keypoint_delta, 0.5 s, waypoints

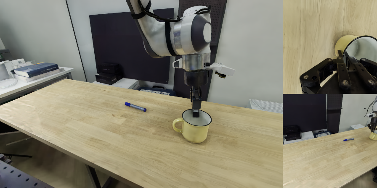R 184 320 421, 5 98 -20, -28 -18 -94, 9. Camera 392, -3 47 88, 100 6 0

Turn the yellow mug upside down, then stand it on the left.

R472398511437496504444498521
